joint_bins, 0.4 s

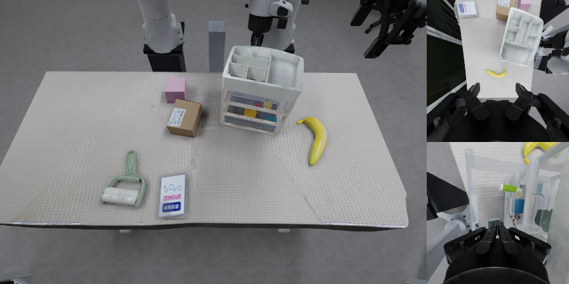R joints 15 -1 46 -152 -32 154 -33, 235 120 115, 26 -3 -96, 94 -23 26, 1. L joints -1 -14 2 -119 0 105 47, 485 258 395, 0 0 -100, -100 3 0, 85. Camera 841 -27 659, -45 0 -89, 0 100 0

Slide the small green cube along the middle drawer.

129 129 130 130 127 125 132 0 128 128 128 128 128 128 128 255
